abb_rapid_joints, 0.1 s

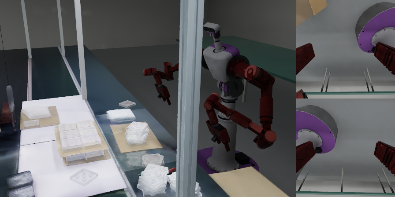R joints 157 -39 -125 -107 85 128 46, 321 -401 7, -38 1 -92, 1 -100 -2, 92. L joints 39 55 -54 -116 -70 129 -58, 308 411 10, -41 2 -91, -4 -100 -1, 92. Base. Camera 1293 1767 900, -33 -88 -34, -94 35 0
T_ROB_R: MoveAbsJ [157.0,-39.0,-124.8,-106.7,85.2,128.3,46.1], vmax, fine, tool0;
T_ROB_R: g_MoveTo 92.0;
T_ROB_L: MoveAbsJ [38.5,54.6,-53.8,-116.2,-70.5,128.6,-57.7], vmax, fine, tool0;
T_ROB_L: g_MoveTo 92.0;
Set_base [0.0,0.0,0.0];

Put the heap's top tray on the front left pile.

Set_base [1.8,-9.7,0.0];
